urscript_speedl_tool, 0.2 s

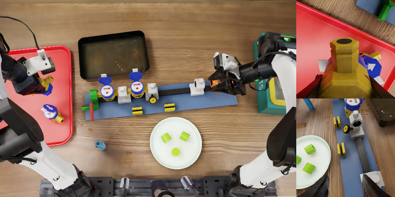R 199 720 284, -78 63 -4, 5 12 99, 38. L -354 755 293, 24 97 0, 52 -12 -84, 44. Camera 906, 0 95 31, 100 0 0

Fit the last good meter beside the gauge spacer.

speedl(in_tool([0.040, -0.031, 0.024, 0.08, 0.15, 0.21]), a=5) # right
rq_move(151) # right
speedl(in_tool([0.052, 0.076, -0.003, -0.03, 0.11, 0.07]), a=5) # left
rq_move(166) # left
